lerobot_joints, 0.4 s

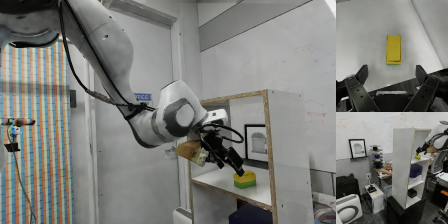R joints -12 5 -2 -136 -23 178 23, 629 -116 57, 56 -15 -81, -25 -97 0, 88. Camera 141 -457 240, 59 81 4, 81 -58 -6
{"j1.pos": -11.7, "j2.pos": 4.9, "j3.pos": -1.6, "j4.pos": -136.0, "j5.pos": -23.0, "j6.pos": 177.7, "j7.pos": 23.1, "grip.pos": 100}

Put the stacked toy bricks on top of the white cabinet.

{"j1.pos": -11.5, "j2.pos": 14.4, "j3.pos": -2.1, "j4.pos": -127.8, "j5.pos": -23.5, "j6.pos": 179.0, "j7.pos": 23.7, "grip.pos": 100}
